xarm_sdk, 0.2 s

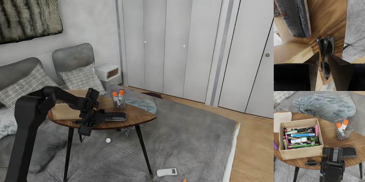R 532 -18 23, 59 22 -77, -80 7 -59, 17. Camera -234 -383 572, 90 12 -42, 13 -99 -1
arm.set_servo_cartesian([531.7, -18.3, 23.3, -142.6, 12.7, -85.4])
arm.set_gripper_position(170)

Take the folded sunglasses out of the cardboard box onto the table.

arm.set_servo_cartesian([531.0, -18.9, 23.4, -142.6, 12.6, -85.5])
arm.set_gripper_position(149)
